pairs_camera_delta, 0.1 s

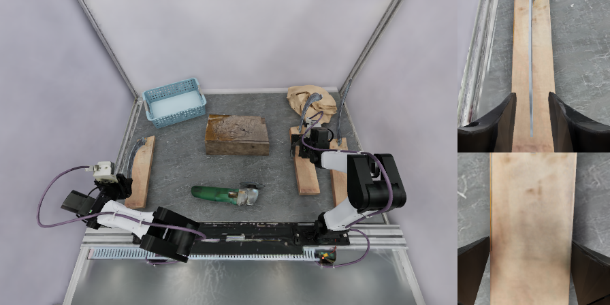R 336 -12 956, 2 -28 96, 100 0 -2, 86. L -397 105 789, -2 -60 80, 100 -5 -1, 35. Camera 855, -3 -49 -87

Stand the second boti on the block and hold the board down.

R: position x=+1 y=+3 z=+3 rotation rx=-1.7 ry=+0.6 rz=-0.3 grip=-1 | L: position x=+0 y=+0 z=+0 grip=-1
